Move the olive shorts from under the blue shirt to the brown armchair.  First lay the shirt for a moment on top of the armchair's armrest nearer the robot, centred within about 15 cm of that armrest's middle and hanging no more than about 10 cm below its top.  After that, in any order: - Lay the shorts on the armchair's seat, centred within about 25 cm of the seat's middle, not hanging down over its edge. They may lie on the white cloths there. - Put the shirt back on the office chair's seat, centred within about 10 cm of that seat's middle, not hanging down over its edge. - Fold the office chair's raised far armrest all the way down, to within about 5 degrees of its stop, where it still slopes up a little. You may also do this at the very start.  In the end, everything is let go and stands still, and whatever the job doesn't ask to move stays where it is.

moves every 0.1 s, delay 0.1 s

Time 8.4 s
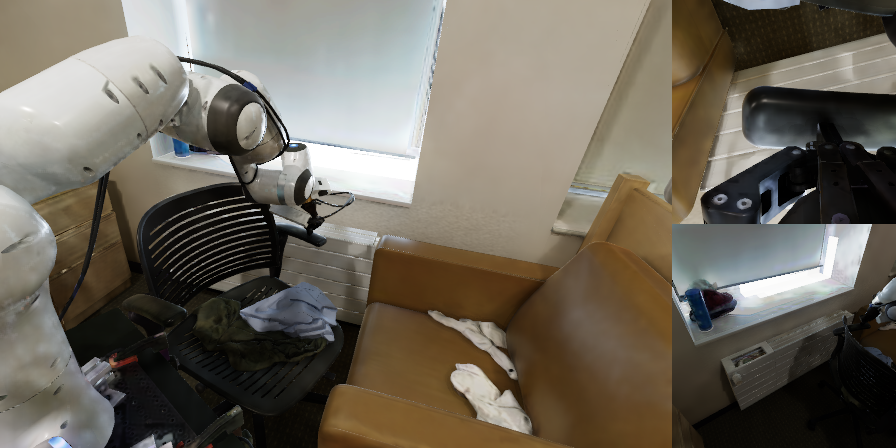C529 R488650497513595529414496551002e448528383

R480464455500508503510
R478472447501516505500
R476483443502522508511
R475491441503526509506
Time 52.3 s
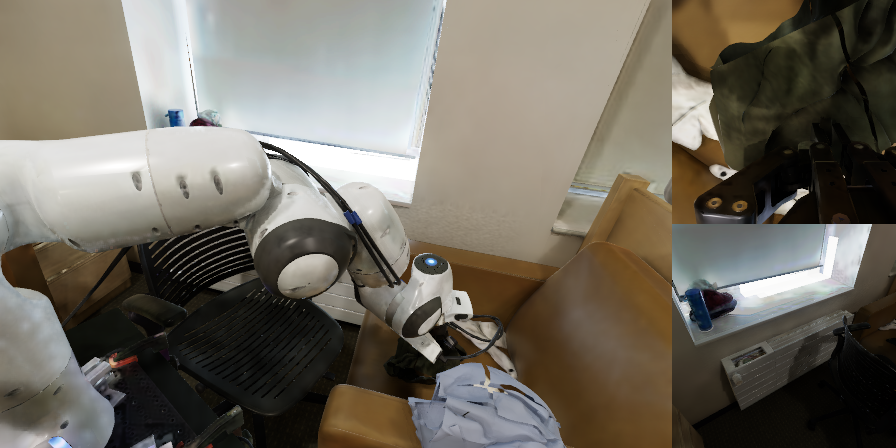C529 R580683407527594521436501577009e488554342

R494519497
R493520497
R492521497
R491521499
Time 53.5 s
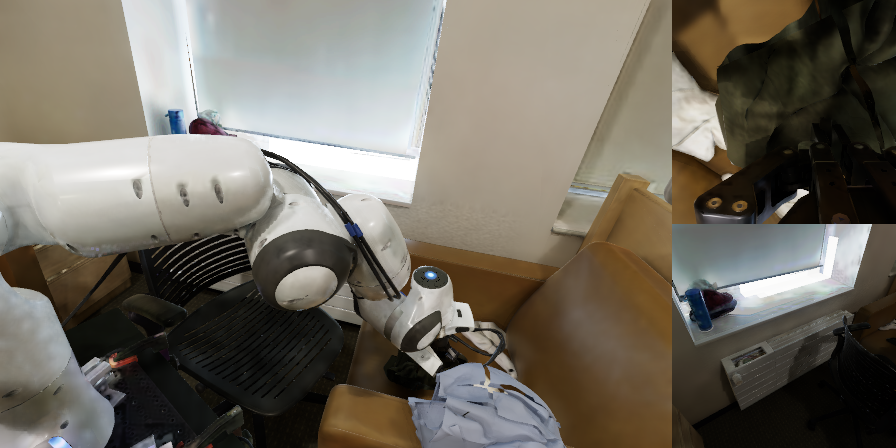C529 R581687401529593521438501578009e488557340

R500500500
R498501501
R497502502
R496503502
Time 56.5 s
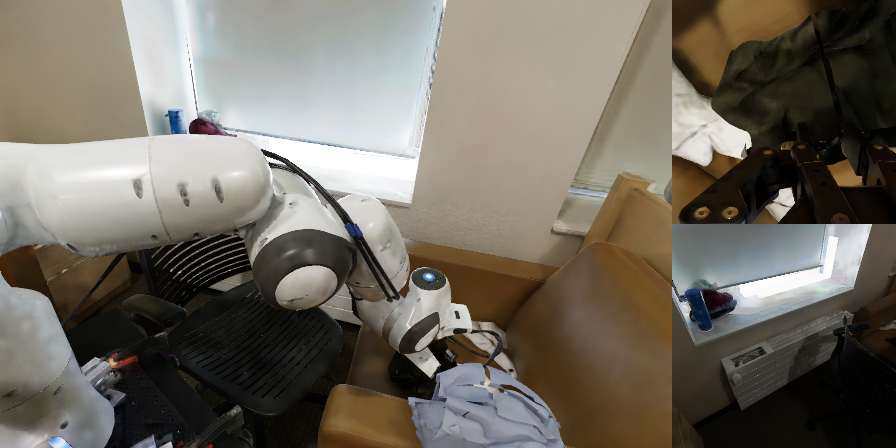C529 R580688401528594521438501578035e488557340

R506497498
R506497497
R505498497
R503499498
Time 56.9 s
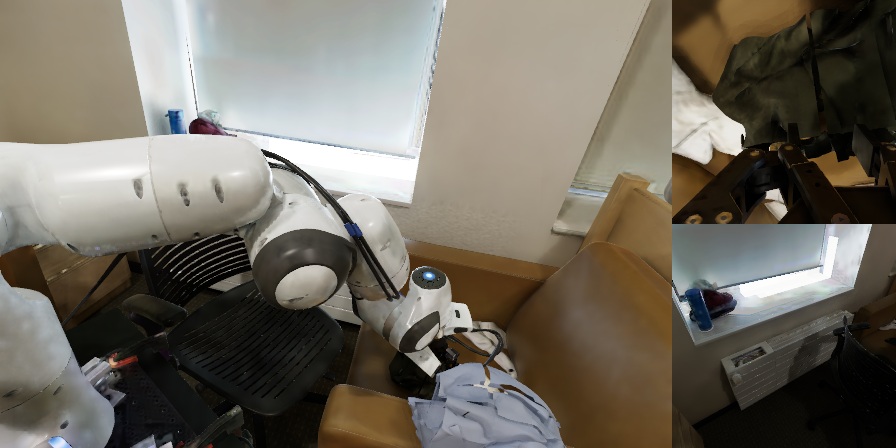C529 R581688401528594521438502578044e488557340

R502500499
hold
hold
hold
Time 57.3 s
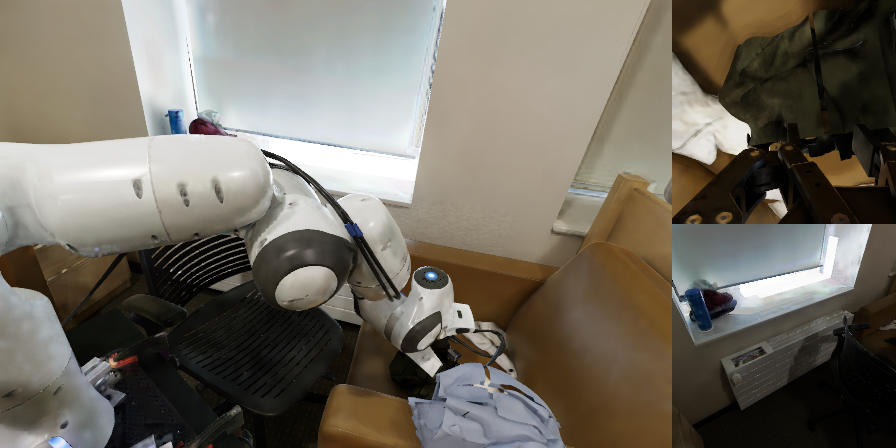C529 R581687401528594520438502579044e488557340

R499490504
R499480507500500502500
R497461512498501504500
R493445515497502507500
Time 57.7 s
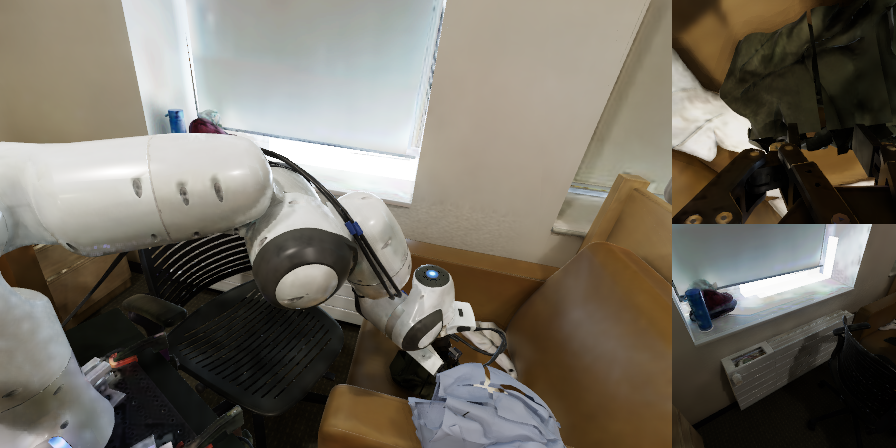C529 R582685402528594520439501579044e488555340

R489427517496503509500
R484415517495504511500
R480408510494504513500
R477406503493504513500
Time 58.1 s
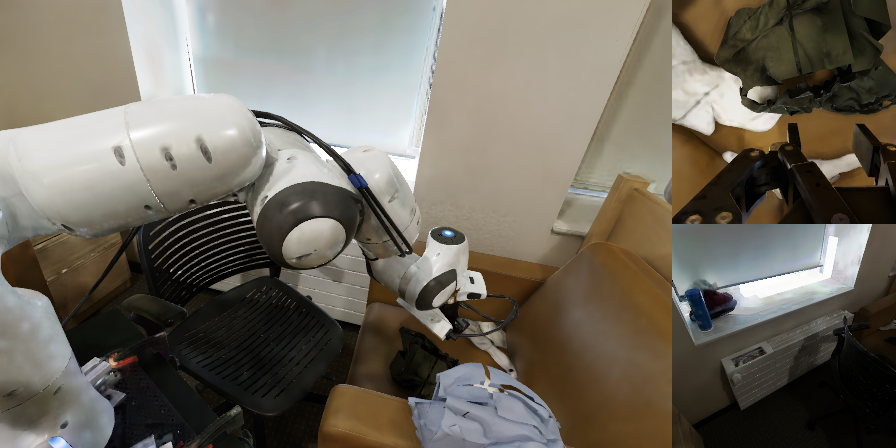C529 R583666409521596517441499581044e488541342

R474407489493506511500
R473410479494508509500
R470416465494509507495
R468419454495510507495
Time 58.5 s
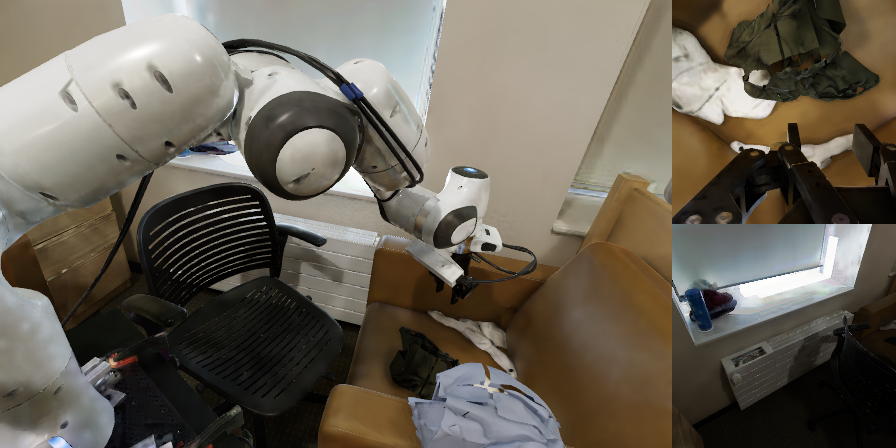C529 R580637409512599511447497585044e484520341

R468426440495511506494
R468432431495511506500
R470445420495510506500
R472456414496508505500
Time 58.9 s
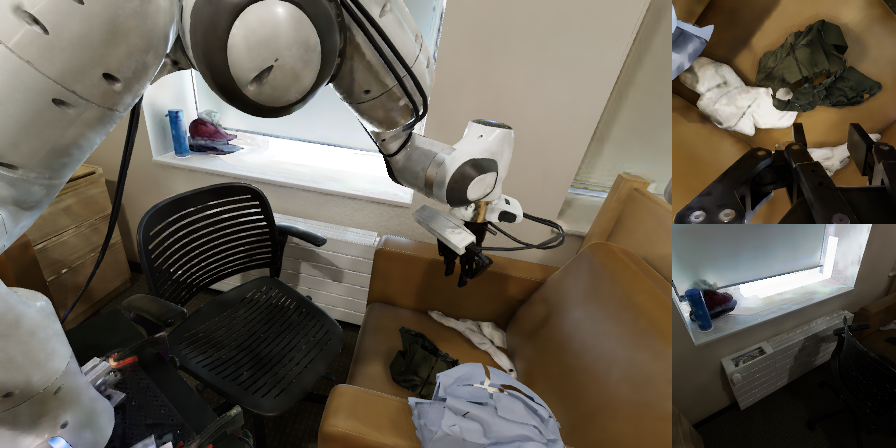C529 R575613392506600504458499591037e477499333

R477471409497507504500
R480483406498505504500
R483495405498504504500
R485503406498503504500
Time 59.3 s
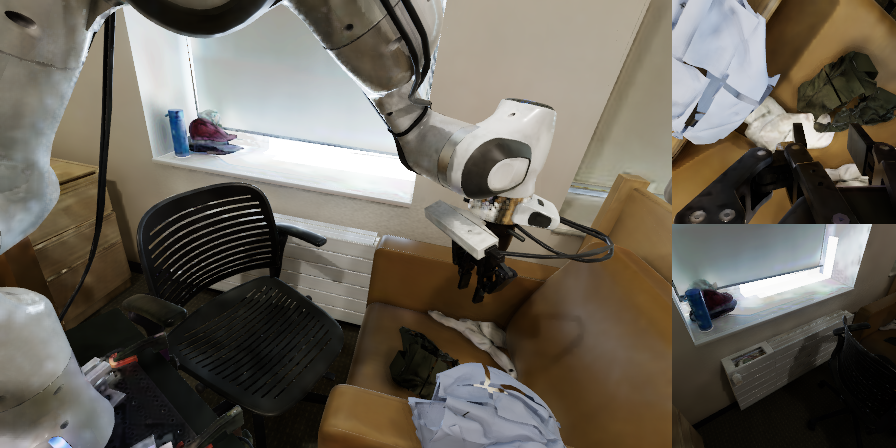C529 R572606368502600501465499594037e471488324

R488518413499502503500
R490530421
R493544445
R496555466
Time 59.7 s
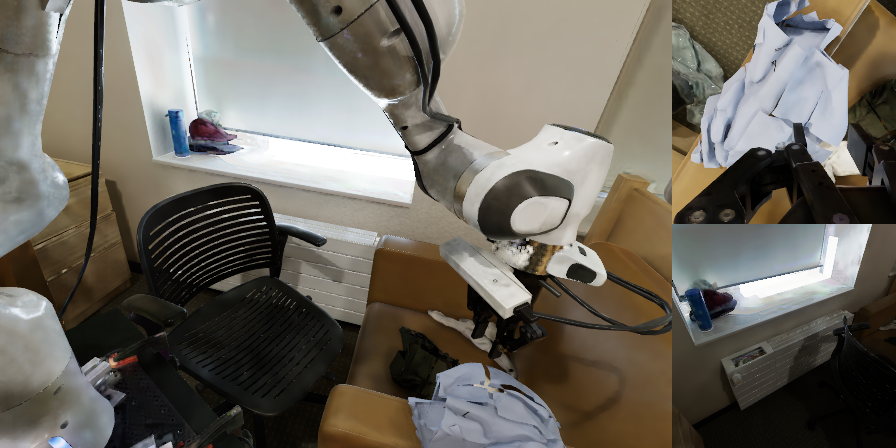C529 R568613338497600499469500595037e471487316

R499553486
R502547495500498497500
R505530498500498497500
R507515497499498497500
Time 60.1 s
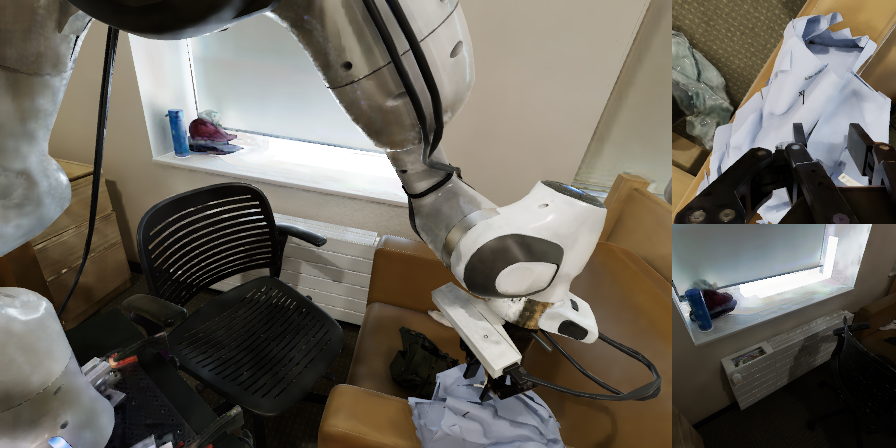C529 R566626335496600501469498595037e474490314

R508504497499498497500
R509500497499498496500
R509500497499498496500
R508500497499498496500
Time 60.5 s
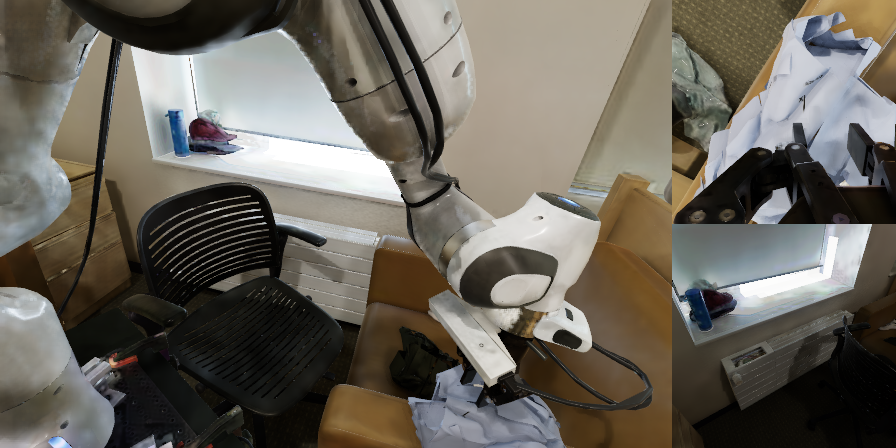C529 R566628335496600501470498595037e476492314

R506501497499498497500
R503501498
R501501498
hold
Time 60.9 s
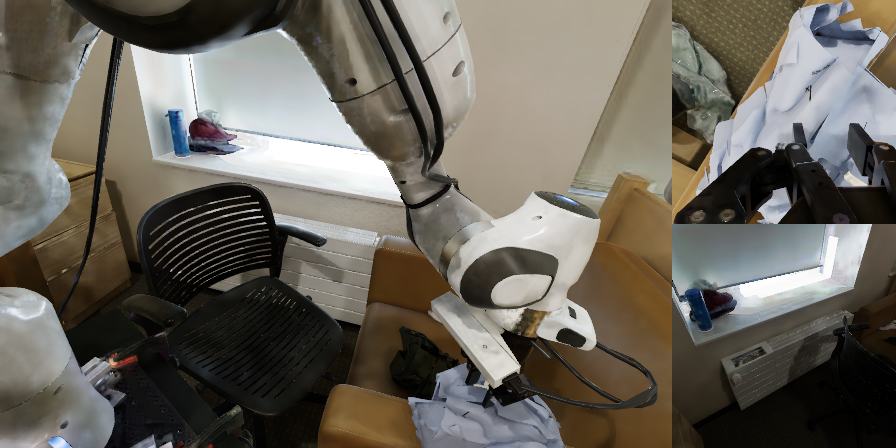C529 R568628334499600500468499595037e476492314

R499502499
R499502500
R498502500
hold
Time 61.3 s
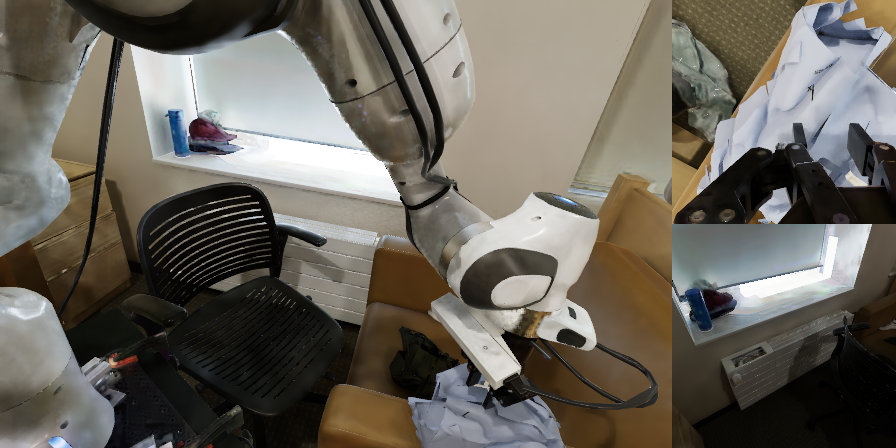C529 R568628334499600500468500595037e476492314

hold
hold
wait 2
R501500503497500501500
R502501507495501502500
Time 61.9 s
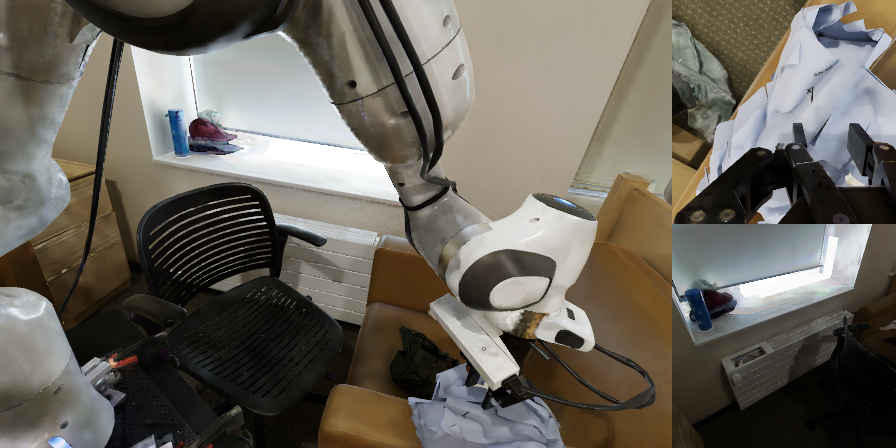C529 R568628334499600500468500595037e476492315

R504502512491501503500
R506503516489503504500
R508503516489503504500
R509504514490504503500
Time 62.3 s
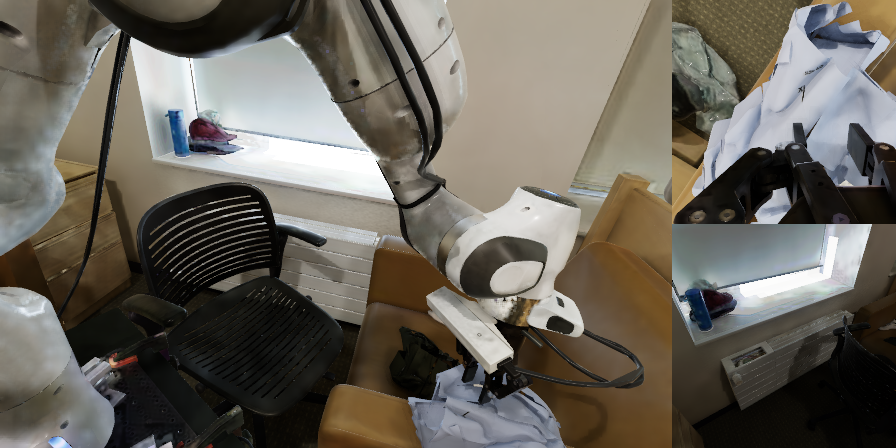C529 R568629337498600493466506594037e476493319

R508504507493503502500
R507503501495503502500
R506502497497503502500
R505500496498503502500
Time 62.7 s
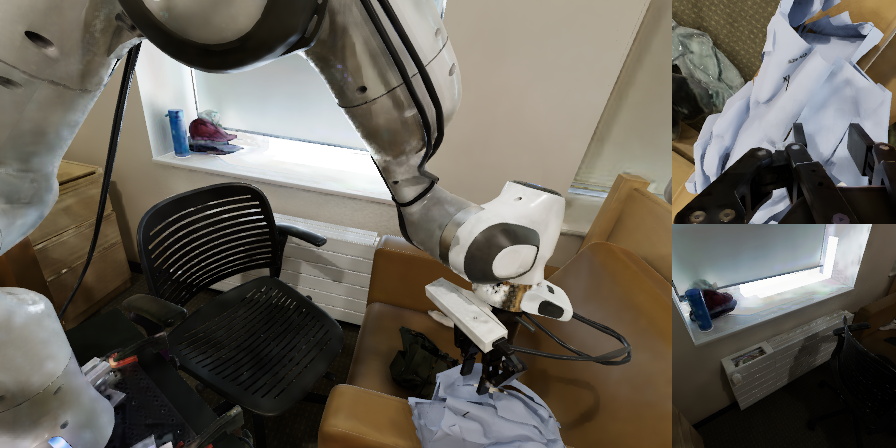C529 R569630340497599487467511594037e477495323

R504500498498503502500
R503499499498503502500
R503500501
R502501501
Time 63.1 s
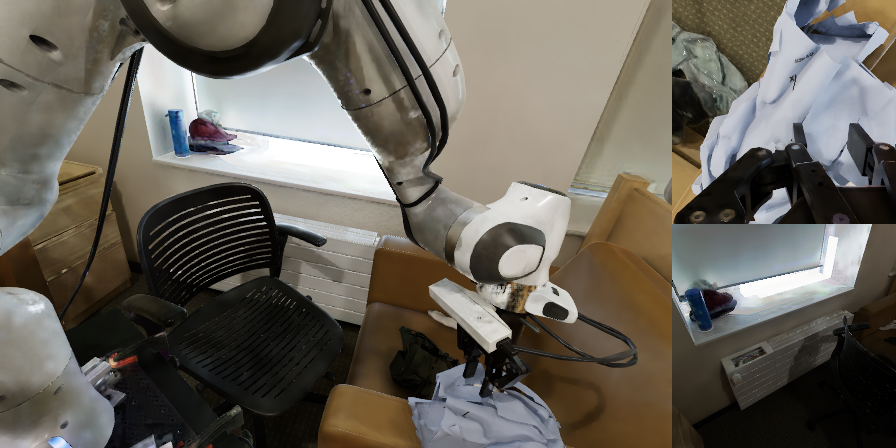C529 R569630339495599485468512594037e478496323

hold
hold
hold
hold
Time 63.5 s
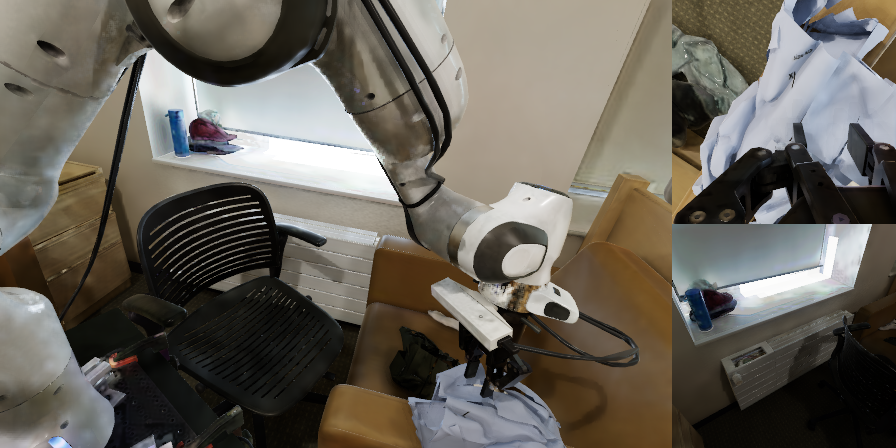C529 R570630340495599485469513594037e479497324

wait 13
R499502500
R498505500
R498507500
R498510499
R498513499
R498515499
R499516499
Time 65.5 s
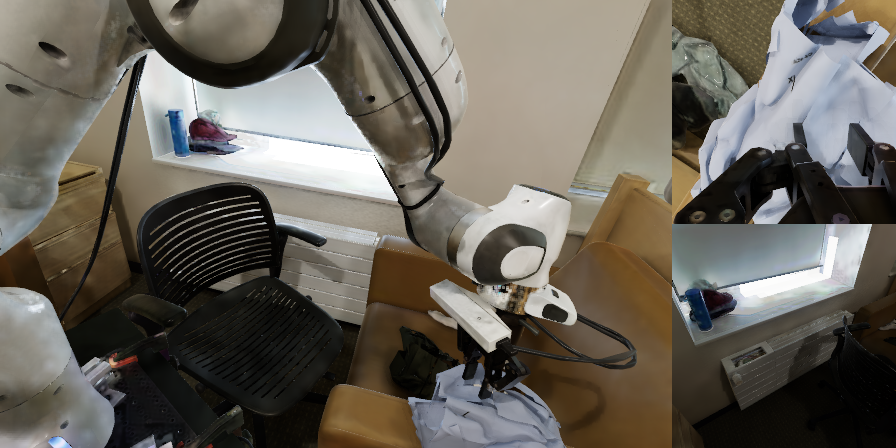C529 R569631339494599484469513594037e479498324

R500517500
R502517500
R502517500
R502516500
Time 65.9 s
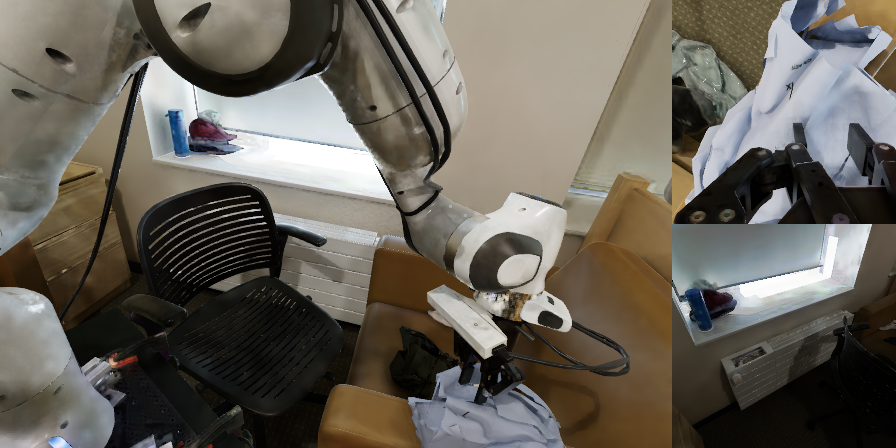C529 R568634339493599484469513594037e480499324

R503516500
R503513500
R503513500
R504514500
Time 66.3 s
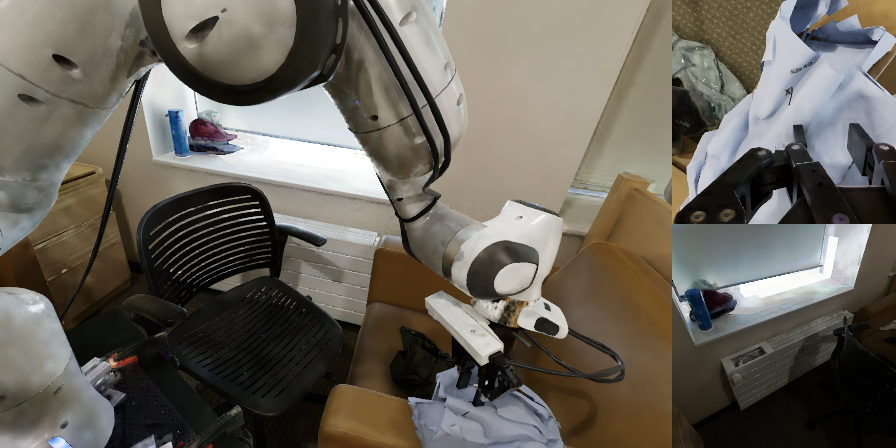C529 R568637339493599484469513594037e481500324

R504515500
R504516499
R504517499
R504517500
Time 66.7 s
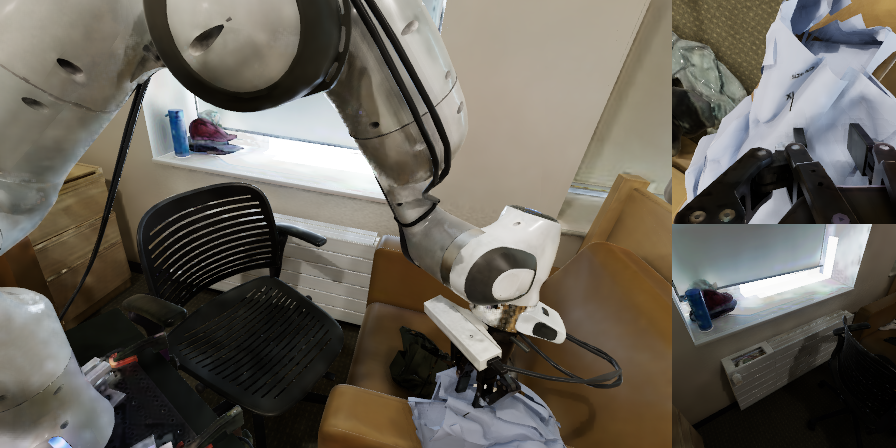C529 R568639338493599484469513594037e481501324

R503519500
R503521500
R503522499
R503524499
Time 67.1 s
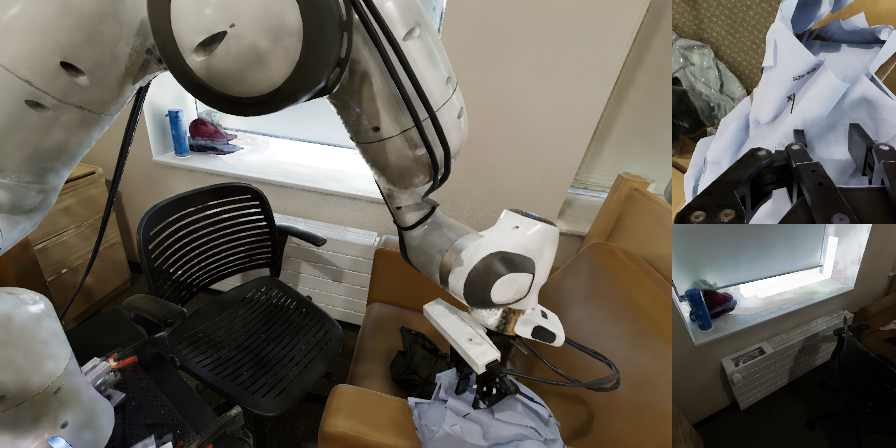C529 R568640338493599484469513594037e482502324

R500500500500500500500
R500500500
hold
R499502499
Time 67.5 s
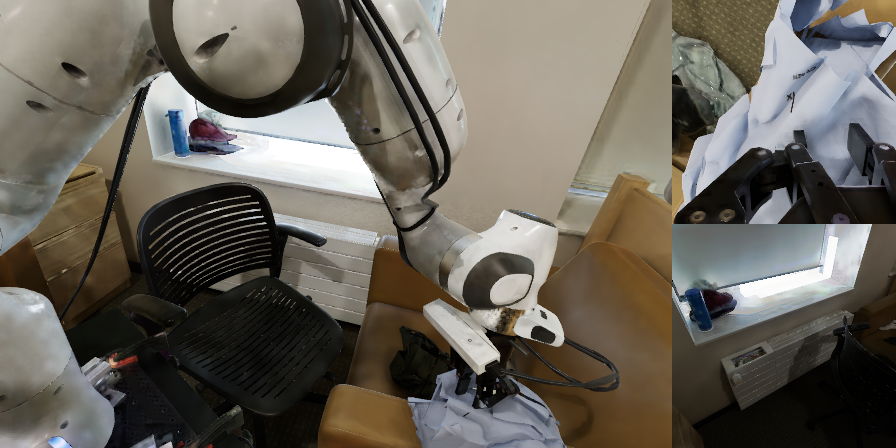C529 R568641339494599485468513594037e482502324

R499504499
R499505498
R499505498500500500463
R499505498500500500463
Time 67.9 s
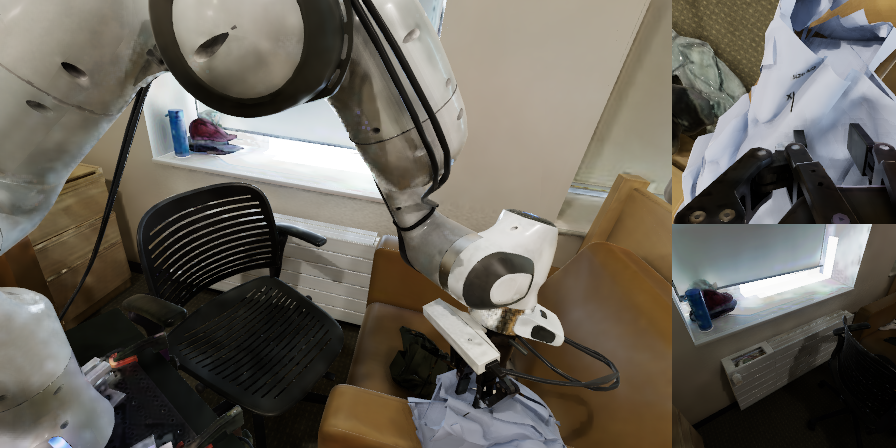C529 R568641339494599485468513594035e482502324

R499505498500500500467
R498506498500500500477
R498506498500500501488
R499506497500500500491
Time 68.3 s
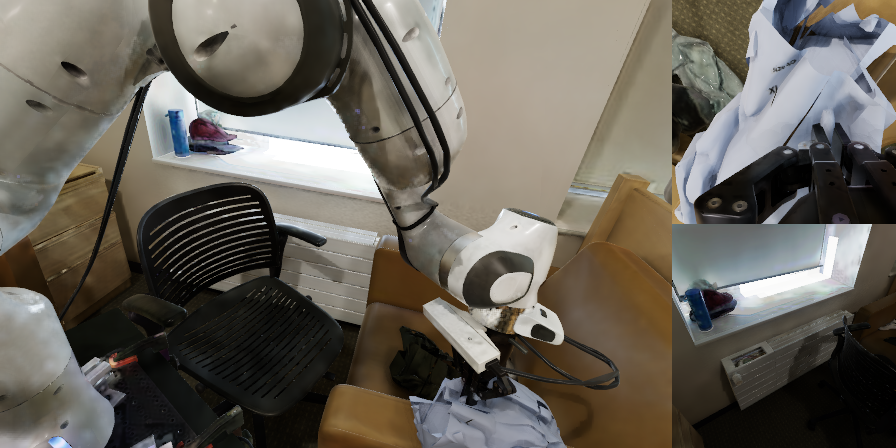C529 R568640339494599485468513594009e482502324

R499506497500500500491
R499505498500500500491
R499504498
R500504499
R500504499
R500504499
R500499499
R500495499
R500484499
R500474499
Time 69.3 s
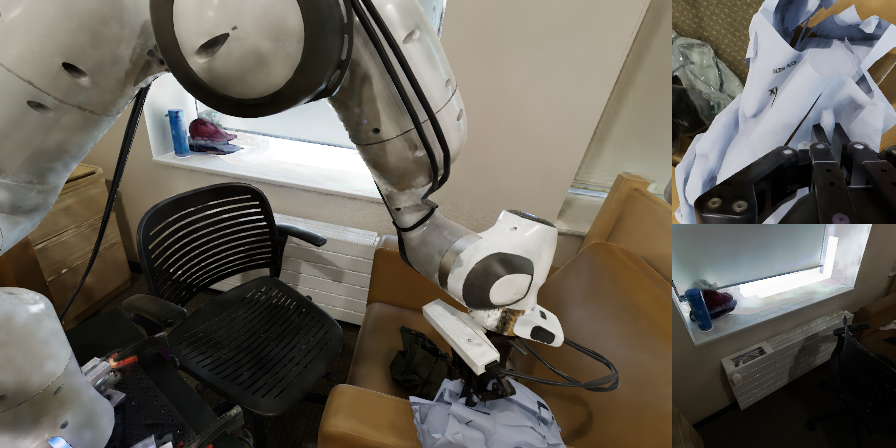C529 R568641339494599484468513594009e482502324

R499458499
R498444500
R496431501
R494424502
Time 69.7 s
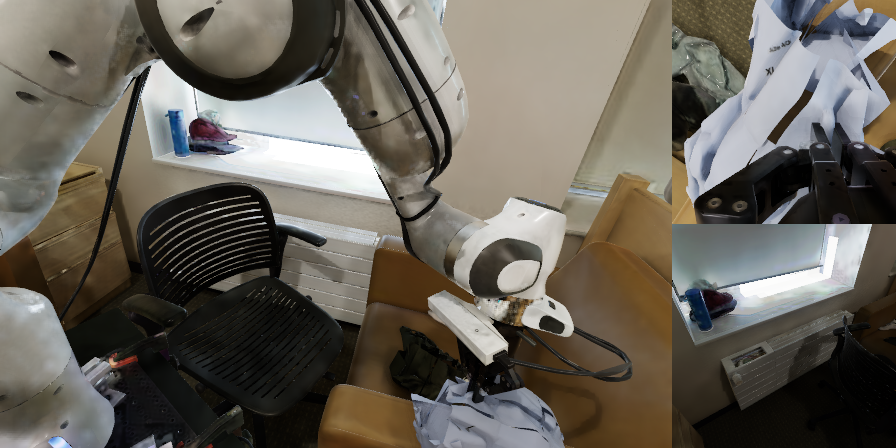C529 R570633338495598483469514594009e479498324

R492424503
R490428505503499502491
R489440506503499502491
R489451507503499502491
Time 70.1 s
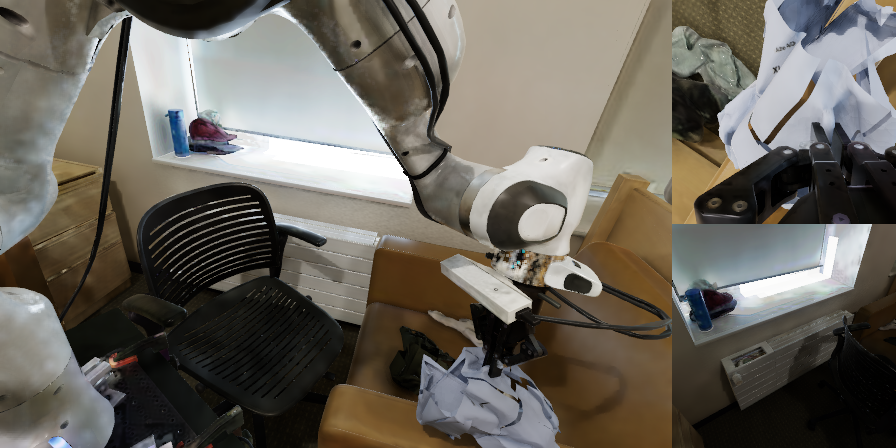C529 R571615336495598482470516594009e473490323

R490467508503499501491
R491478509503499501491
R492485509503499501491
R493487510504499501491
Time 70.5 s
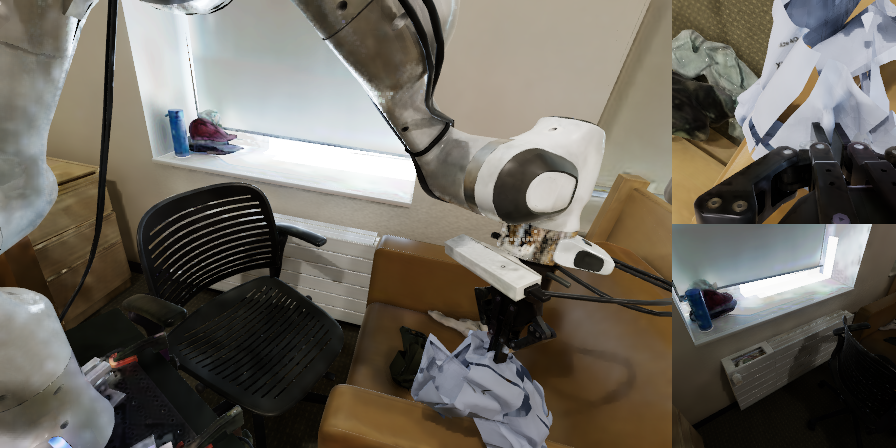C529 R570608336495598482470516594009e470486322

R494487510504499501491
R495486510504498501491
R495487507503498501491
R496490504
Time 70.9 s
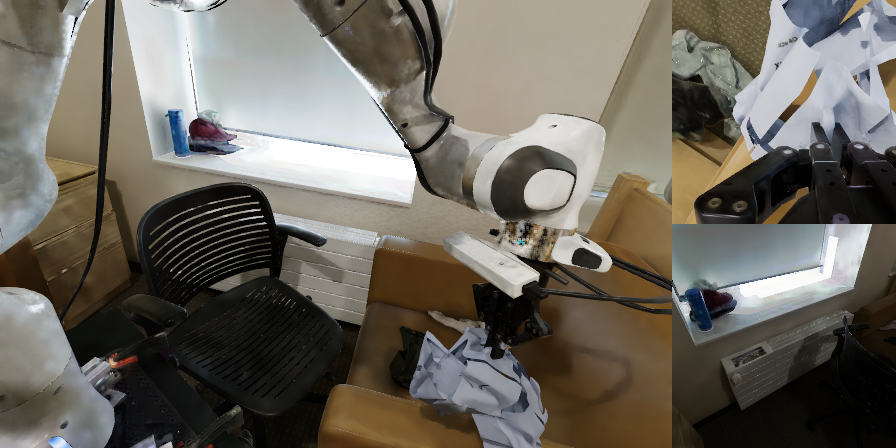C529 R569606338494598484469514594009e469486322

R497494501
hold
hold
R501503500
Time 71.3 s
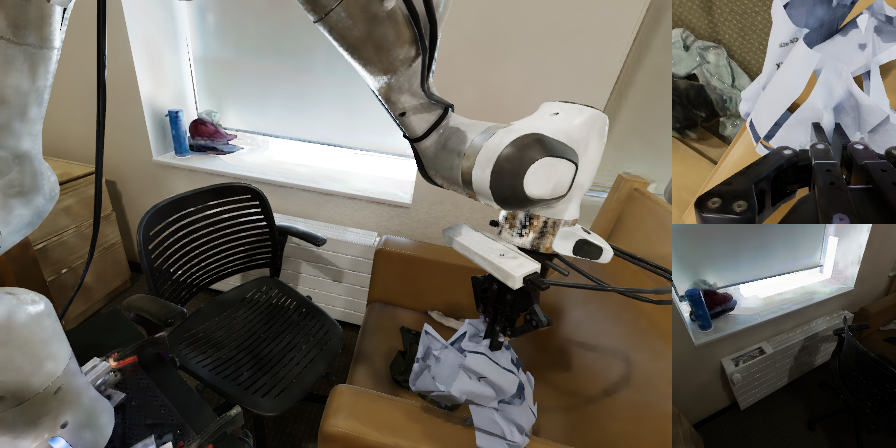C529 R568604338494599485468512594009e468484322

R502502500
R502502500
R502502500
R502502500
R502502500
R502502500
R502502500
R502502500
R502502500
R502502500
R502501500
R503501500
R503501500
R495495506
R488490511
R474480522
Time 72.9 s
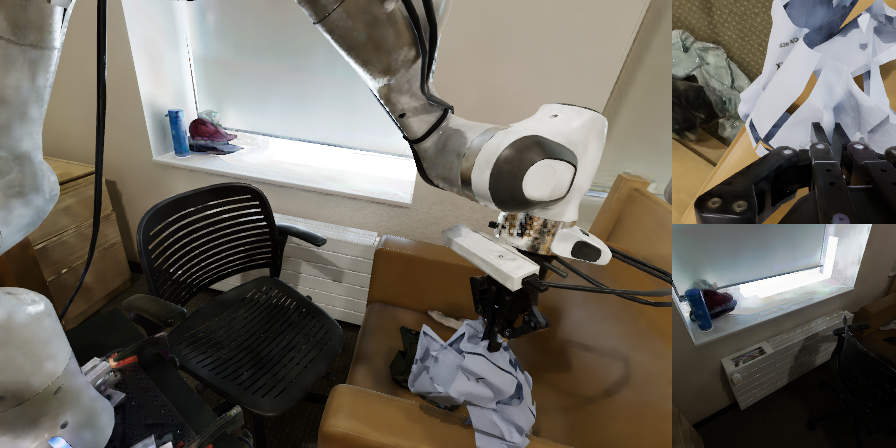C529 R567604339493599485468512594009e467484322

R460470531
R441464543
R426462550
R415468556500506499491
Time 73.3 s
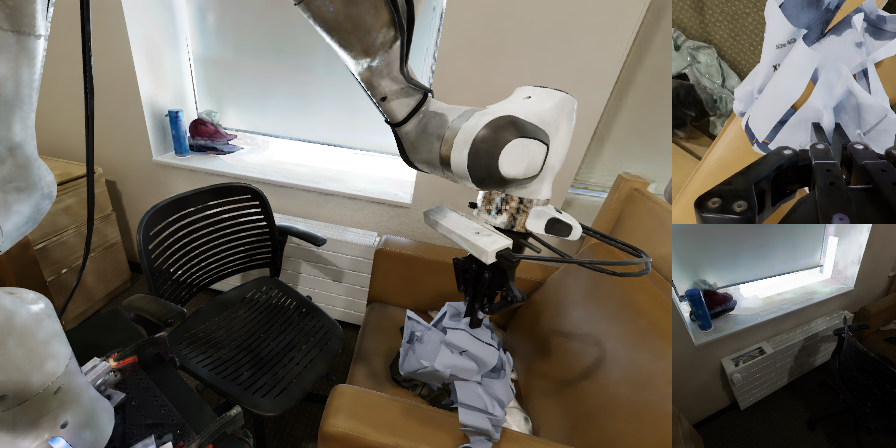C529 R558598351494599486466511594009e460479324

R411475557502509497491
R410485556504511496491
R413491555505512495491
R416497554505512495491
